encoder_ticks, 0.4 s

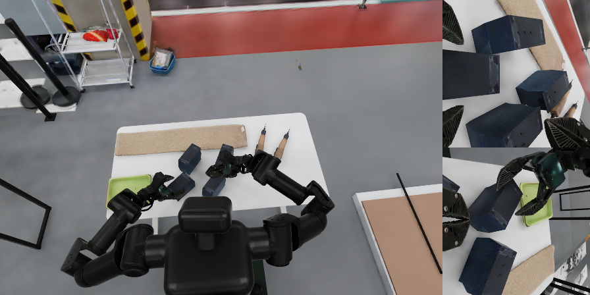R joints -37 -47 45 -122 -35 46 36, 408 4 173, 14 79 -60, 99 -17 0, 0. L joints 11 55 -9 -132 37 40 -16, 395 151 103, 51 -60 -62, -76 -65 0, 83. Camera -157 -48 1408, 50 -2 -87, -6 -100 -2
1631,1510,2559,660,1652,2569,2463,0,2176,2673,1943,550,2467,2502,1865,83

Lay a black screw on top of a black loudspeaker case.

1631,1510,2559,660,1652,2569,2463,0,2175,2686,1986,509,2515,2549,1872,84
